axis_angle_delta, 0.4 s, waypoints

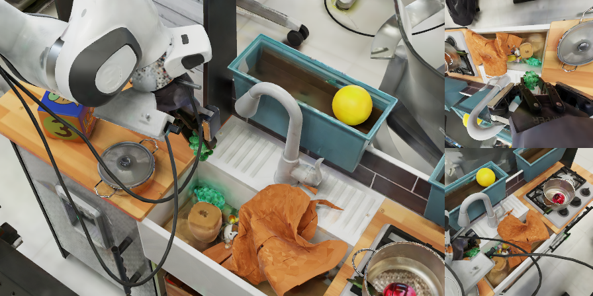R 662 9 104, 18 -30 -94, -3 95 -31, 42. Camera 179 -400 941, 47 35 -81, 60 -80 0

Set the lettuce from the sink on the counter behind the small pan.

position: 1.8 15.7 0.8; rotation: 0.86 -0.51 0.00 5.6; gripper: 0.2
